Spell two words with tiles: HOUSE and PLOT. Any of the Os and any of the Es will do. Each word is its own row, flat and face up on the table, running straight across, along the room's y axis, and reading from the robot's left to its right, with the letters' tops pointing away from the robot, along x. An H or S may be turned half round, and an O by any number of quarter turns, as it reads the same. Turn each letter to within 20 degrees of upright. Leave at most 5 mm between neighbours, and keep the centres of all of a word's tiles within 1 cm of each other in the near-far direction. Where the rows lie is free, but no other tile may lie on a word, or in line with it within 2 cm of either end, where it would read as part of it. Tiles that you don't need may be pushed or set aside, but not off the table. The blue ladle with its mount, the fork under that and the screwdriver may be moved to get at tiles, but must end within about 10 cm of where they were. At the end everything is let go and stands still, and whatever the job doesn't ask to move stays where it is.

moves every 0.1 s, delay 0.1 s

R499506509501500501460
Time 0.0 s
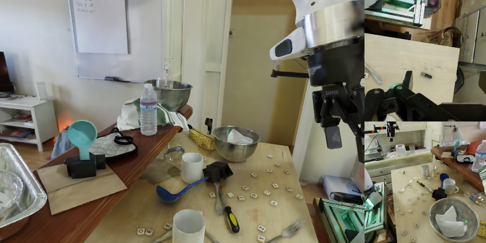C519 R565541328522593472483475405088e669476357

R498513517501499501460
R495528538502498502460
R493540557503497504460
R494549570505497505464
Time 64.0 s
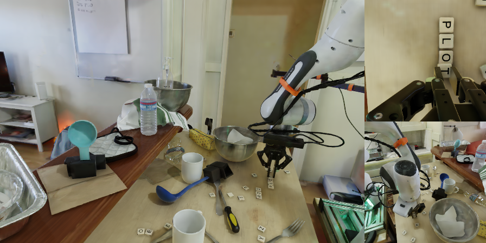C519 R593627447495598483405500530017e622474386

R500503502
R500503502
R501503501
R501503501
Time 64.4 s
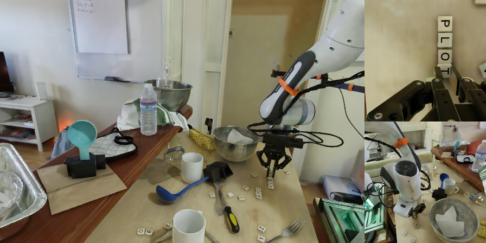C519 R593628448495598483405500530017e622475386

hold
R501499501
R501499501
hold
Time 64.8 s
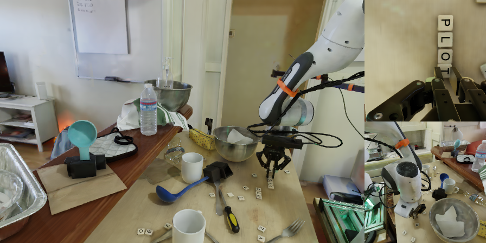C519 R593629448495598483405501530017e621475387

hold
hold
hold
hold
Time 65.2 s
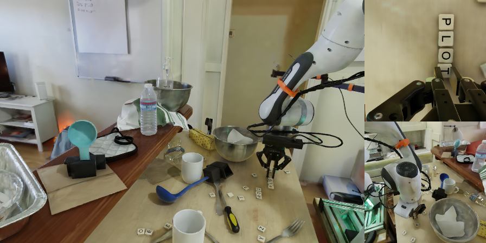C519 R594629448495598483404500529017e621475387

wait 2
R499499499
R498499498
R498499498500500500521
R499498498500500500521
R499498499500500500520
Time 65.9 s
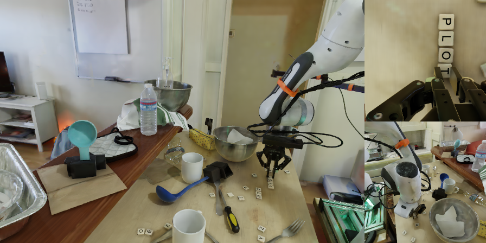C519 R593629448495598483404500529027e621475387

R499498499500500500510
R500492500
R501485501
R515480509503490499500
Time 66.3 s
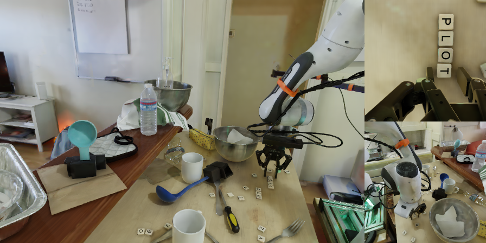C519 R593628449495599484404500529038e622475387

R530476514506480499500
R549479521509469499500
R561485523512462500500
R559496519511463500500
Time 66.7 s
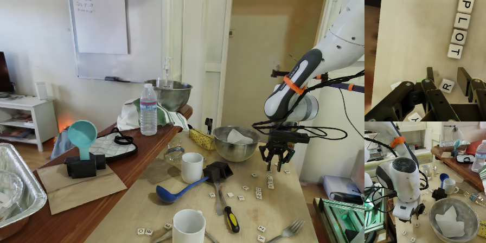C519 R603623456500600491400500504038e626474385

R550505512510467501500
R530512503507478501500
R516516499504487500500
R507515496502493500500
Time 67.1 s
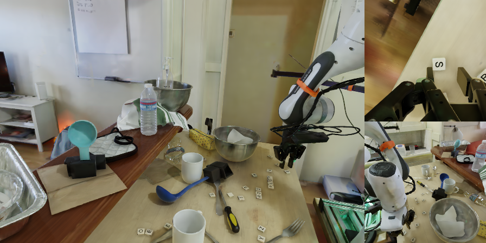C519 R615625460500600499402499478038e629473386

R503513497501497500500
R501510498
R500507498
R500505498
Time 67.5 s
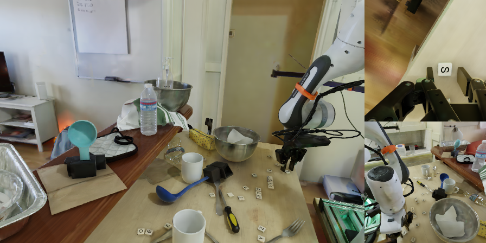C519 R616628460500600500403500476038e627474387

R500503498
R500502498
R500502498
R500502498
R500502498
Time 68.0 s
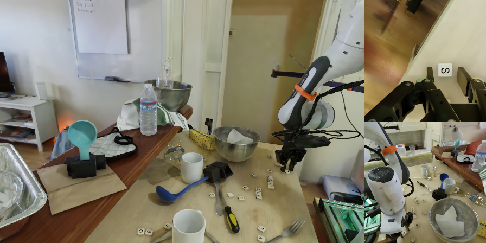C519 R616628460500600500403500476038e627474388

R500502498
R499501498
hold
hold
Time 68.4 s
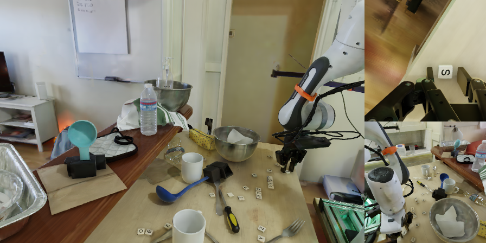C519 R616629459500600500403500475038e627474388

hold
hold
hold
R501500500500500500469
R501500500500500500469
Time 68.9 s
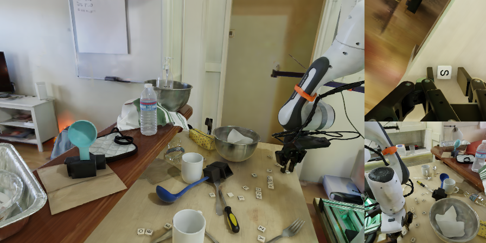C519 R616629459500600500403500475034e627474388

R501500500500500500473
R501500500500500500483
R501494500500500500489
R501489500500500500489
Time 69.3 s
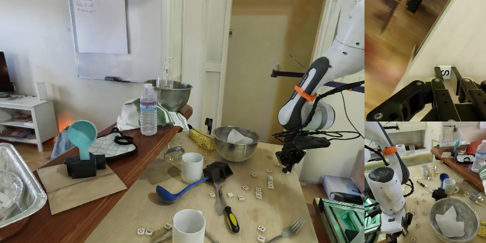C519 R616629459500600500403500475017e627474387

R494477496500502500489
R487466491500505500490
R467463477499514500490
R451463464499521500490
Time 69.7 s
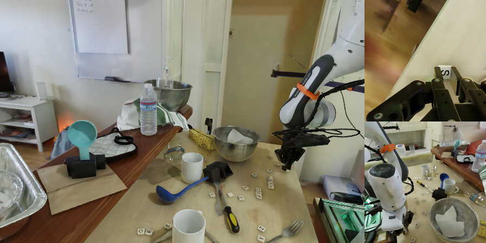C519 R612624459500600501402501479017e630473383

R439473453499526500490
R434482448499528500490
R435491447499529499490
R438498449499529499490
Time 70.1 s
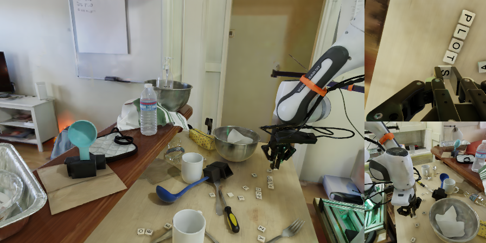C519 R591619446499600500400499505017e632471376

R451510459499525498490
R462520468500521499490
R479526483500514499490
R491529493500509499490
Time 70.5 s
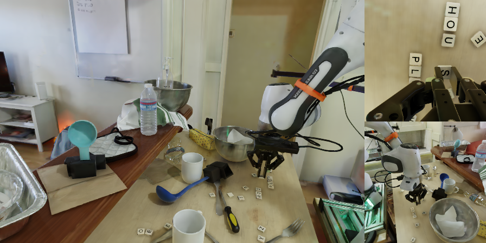C519 R577622435499600500403499524017e628471375

R498523498500506498490
R499517500500504498490
R497510498500503499490
R495505496
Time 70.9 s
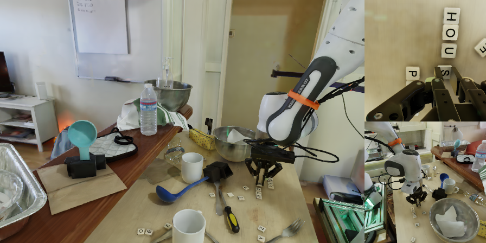C519 R578628434500600501404500527017e623472379

R494502495
R494501494
R495501495
R496501495
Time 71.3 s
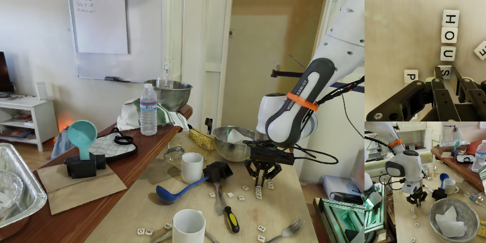C519 R577628434500600501404499527017e622473379

R497501496499503499490
R498501497499503499490
R498501497
R498501497
R498501497
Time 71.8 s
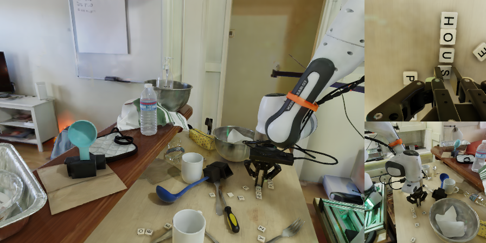C519 R576629433500600500404499528017e622473379

R499500498
hold
hold
hold
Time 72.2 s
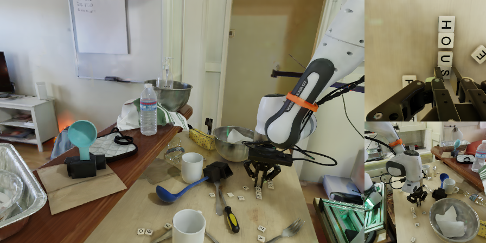C519 R576629432500600500404500529017e621473379

hold
hold
hold
hold
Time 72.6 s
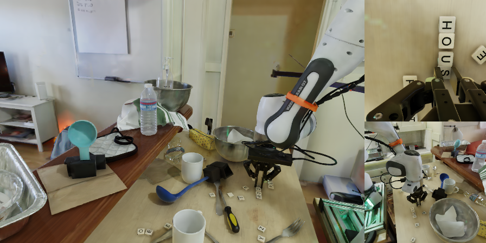C519 R576629432500600499404501529017e621473379

hold
R500499500
R499500497
R500500497
R500500497
R501500498
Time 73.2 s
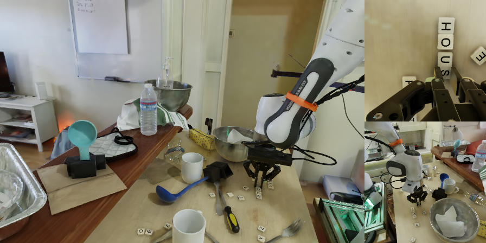C519 R576629432500600499404501529017e621473379

hold
hold
hold
hold
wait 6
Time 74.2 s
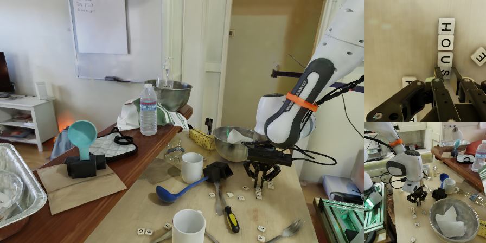C519 R576629432501600500404501529017e621473379

hold
R500499498
R500499498501500501521
R500499498501500501521
R500499499501500501520
R498498501501500501510
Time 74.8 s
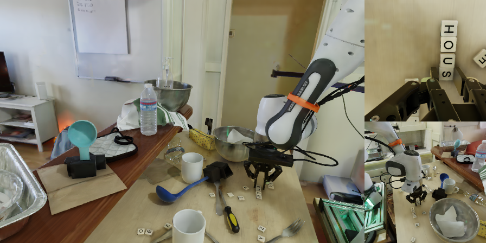C519 R577629431501600500404501529037e622472378

R496490503
R495482503501499501500
R489478501500485501500
R484476497499471500500
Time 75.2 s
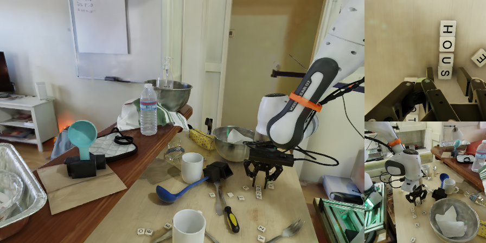C519 R576627431500600501404500527038e624472377

R476482494499455500500
R470488494499444499500
R469497495499445499500
R471505497499449498500
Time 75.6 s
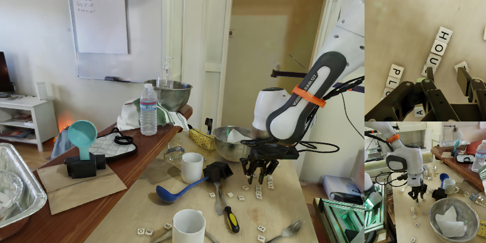C519 R569622428499600502402499480038e625471374

R480514501499464498500
R486523504498477498500
R490522507498488498500
R491520508499493499500
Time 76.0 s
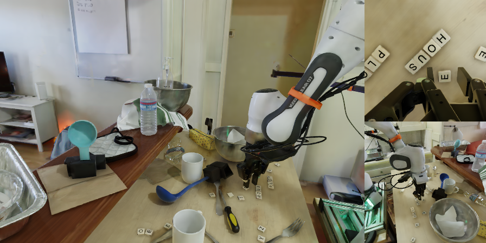C519 R566625426500600501412500453038e622472376

R490515507499496500500
R490511507499497500500
R490507506
R490506506
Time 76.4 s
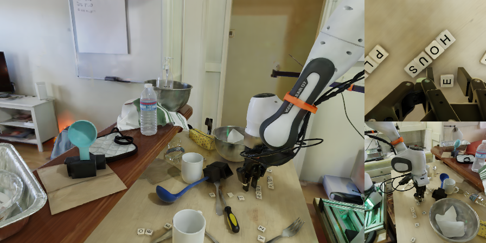C519 R566628427501600501412501452038e619473378

R491505506
R491505506
R492505505
R495504504
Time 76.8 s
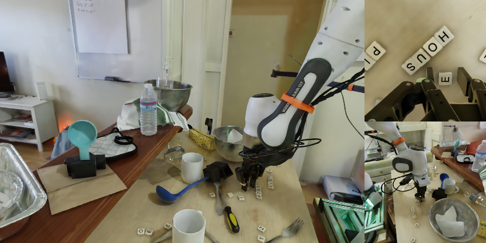C519 R564628428500600500413500451038e618473378

R498503502
hold
hold
R501498500
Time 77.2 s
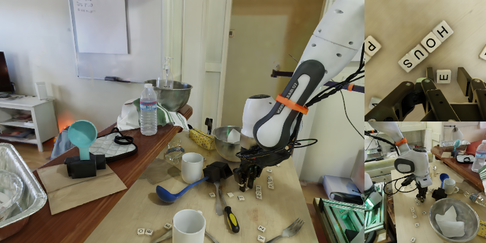C519 R563629428501600500414500450038e616474379

R501498500
R501498500
R501498500
R501498500
R501498500
R501498500
R501498500
R501498499
R501498499
R501498499
R501499498
R502500498
R502500498
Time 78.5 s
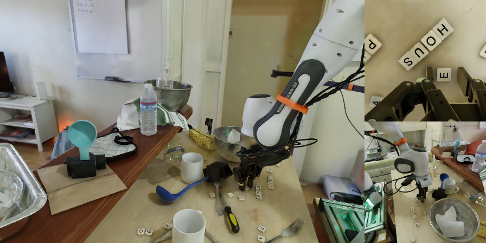C519 R563629429500600500413500450038e616474379

R502500498
R502500499
hold
hold
hold
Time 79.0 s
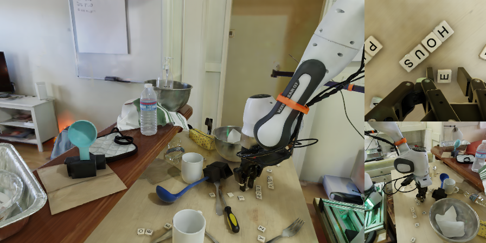C519 R564629428500600500413500450038e616474379

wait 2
R500500500500500500469
R500500500500500500469
R500500500500500500473
R500500500500500500483
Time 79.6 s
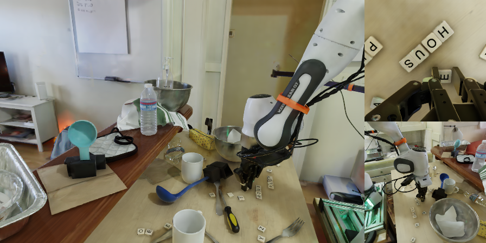C519 R564629428500600500413500450017e616474379

R500493500500500500489
R500485500500500500489
R502467502500489500489
R504451504500479500490
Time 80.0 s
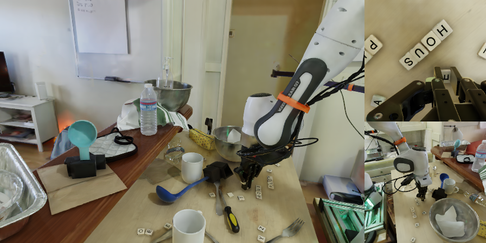C519 R563626428500600500414500448017e620473377

R508448508500463500490
R511452512501452500490
R513468514501445499490
R514482514501442499490
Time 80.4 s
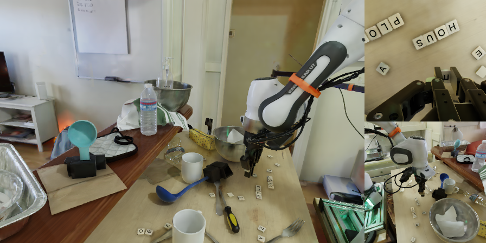C519 R565612431498600500444499417017e630470372

R514494512501440498490
R514499512501440498490
R514501511502439498490
R515500511502439498490
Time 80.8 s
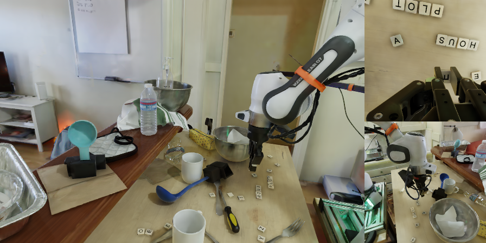C519 R569611434498600499502499400017e634470371

R515503510502439498490
R515506510502439499490
R515517509502439499490
R515526510502440500490
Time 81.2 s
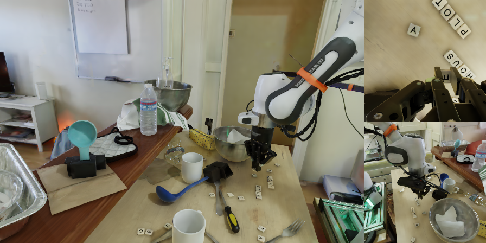C519 R574613435499600498561499421017e634470373

R514536510502445500490
R512543510502450499490
R507540510502465499490
R504534511503478498490
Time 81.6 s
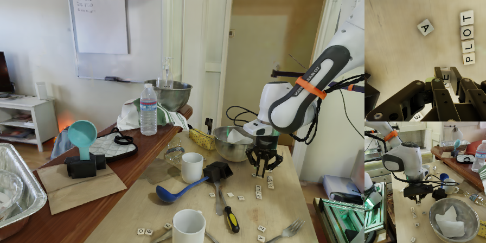C519 R578622435498600498592501462017e630471376

R501525511503489498490
R499518510503495499490
R497512507502498499490
R496508505
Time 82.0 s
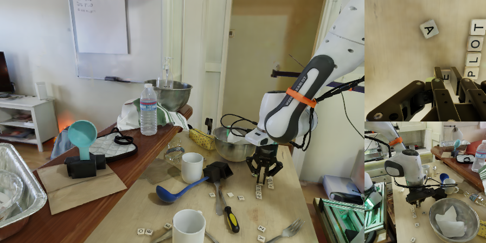C519 R579627435499600498596500470017e623472379

R495506504
R494504503
R495504504
R496504505
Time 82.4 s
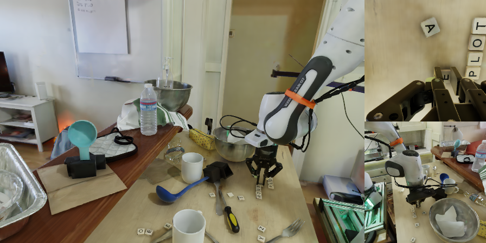C519 R579628435500600498596500471017e622472379

R496504505
R497504505
R497504505
R497504505
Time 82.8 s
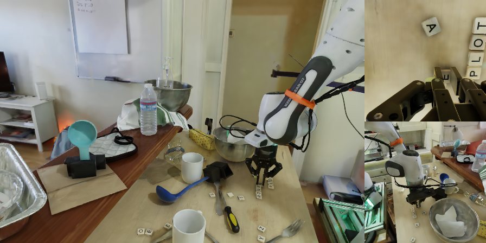C519 R578628435500600499596500472017e622472379

R497504504
R498504503
R499504503
R499504503
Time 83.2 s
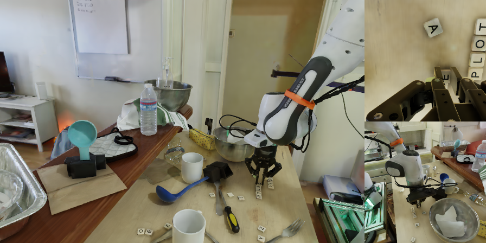C519 R578628435499600499596501471017e622473379

R499504503
R499504503
R499504503
R499504503
R499504503
R499504503
R499504503
R499504504
R500504506
R500504506
R500503505
R499504504
R499504503
R499504503
R499504503
R499504503
R499504503
R499504503
R499504503
R499504503
R499504503
R499504503
R499504503
R499504503
R499504503
R499504503
R500504504
R500504506
R500504506
R500504505
R500504504
R499505503
R499505503
R500505503
R500505503
R500505503
R500505503
R500505503
R500505503
R500505503
R500505503
R500505503
R500505503
R500505503
R500505503
R500501503
R500498502
R501498506
R502498509
R502500510
R503503509
R503504508
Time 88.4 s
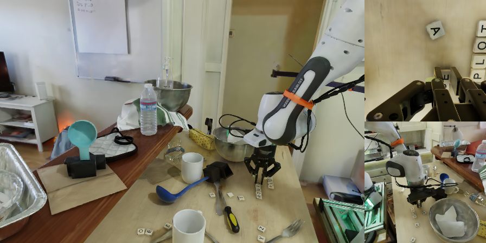C519 R577628437499600500596501471017e621473379

R503504506
R503504503
R500502501
R499500500
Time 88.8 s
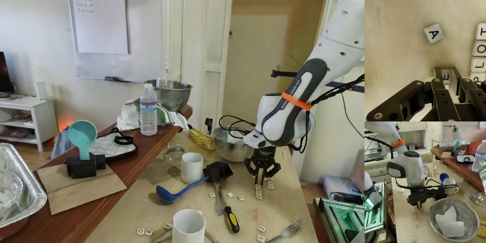C519 R578629437500600500595500470018e619473380

R499500498
R499500498
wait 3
R500500498
R500500497
R500500497500500500514
R500499497500500500514
R501499497500500500513
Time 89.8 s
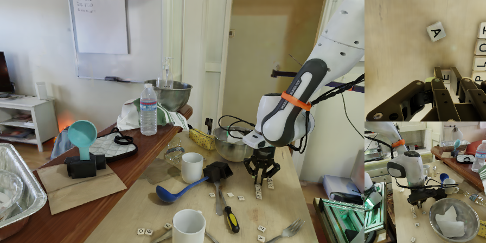C519 R577629436500600500596500471027e619473380

R501499499
R502493500
R502489500
R502474499
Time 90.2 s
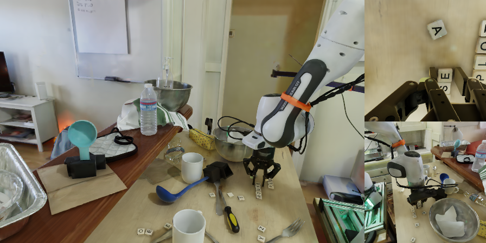C519 R577629436501600500596500471031e620473379

R503459498
R507443493
R510433488
R515443480499501503500
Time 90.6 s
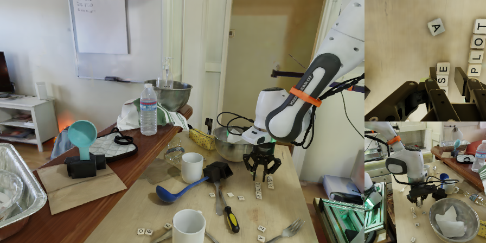C519 R577620436502600501596498472031e630471375

R520457472
R521475468
R521486469
R516490478
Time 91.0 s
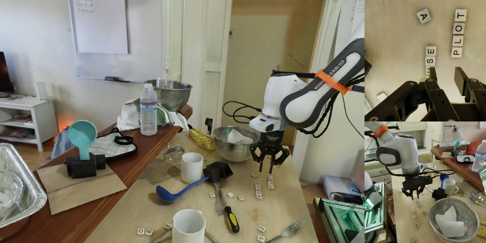C519 R581611429500600500596500472031e645470368

R511492486
R508492493
R507492496
R506493498
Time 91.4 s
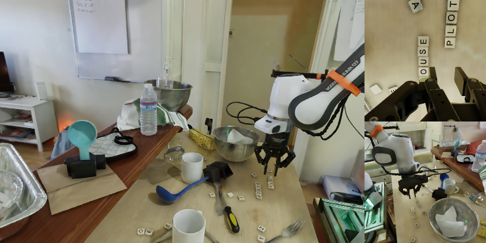C519 R582611426499600500596501472031e650470365

R506493498
R505493498
R503495498
R502497498
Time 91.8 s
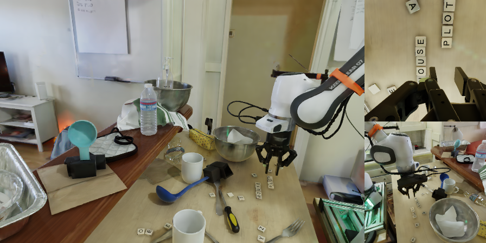C519 R583610426500600500596500471031e652471364

hold
hold
hold
R500502501
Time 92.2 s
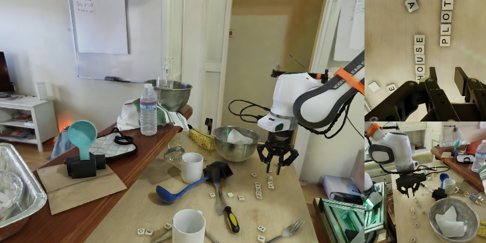C519 R584609425499600500596500471031e653471363

R500502502
R500501502
R500501502
R500501502
R500501502
R500501502
R500501502
R499501502
R499501502
R499501502
R498500502
R498500502
R498499502
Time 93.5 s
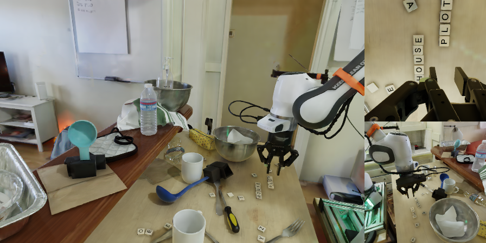C519 R584609425500600500596500471031e653471364

hold
hold
hold
